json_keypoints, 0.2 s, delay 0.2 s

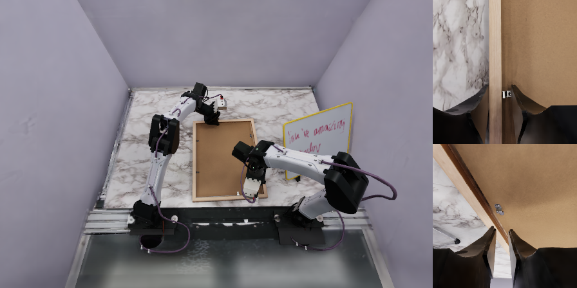R 198 -143 60, 2 -12 -99, 28 95 -11, 18. L 498 27 29, 3 -78 -63, -100 -5 3, 28. Camera -112 42 853, 49 -1 -87, -1 -100 0
{"right": {"points": [196.1, -128.6, 178.8, 193.0, -160.8, 61.6, 203.6, -124.4, 57.6]}, "left": {"points": [494.8, 120.0, 103.9, 473.8, 25.3, 29.3, 521.8, 27.8, 28.1]}}

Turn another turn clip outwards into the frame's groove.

{"right": {"points": [193.7, -131.8, 159.3, 188.4, -166.1, 42.9, 198.3, -130.2, 37.9]}, "left": {"points": [495.0, 120.0, 103.9, 487.9, 26.0, 29.0, 507.8, 27.1, 28.5]}}
